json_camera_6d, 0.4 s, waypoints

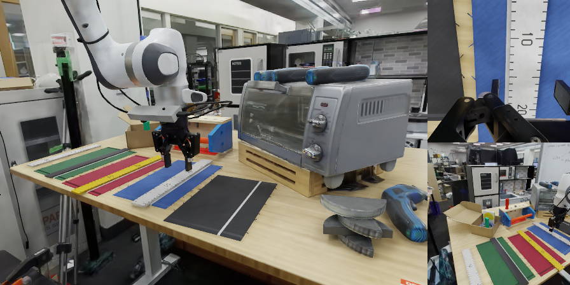R -97 66 743, 5 96 27, -87 -9 48, 62. Camera 305, -5 -96 -28
{"arm": {"position": [-0.097, 0.066, 0.743], "rotation": [-0.487, 0.261, -0.834, -0.872, -0.090, 0.481], "gripper": 0.062}}

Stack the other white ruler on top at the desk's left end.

{"arm": {"position": [-0.096, 0.096, 0.752], "rotation": [-0.486, 0.268, -0.832, -0.872, -0.089, 0.480], "gripper": 0.062}}
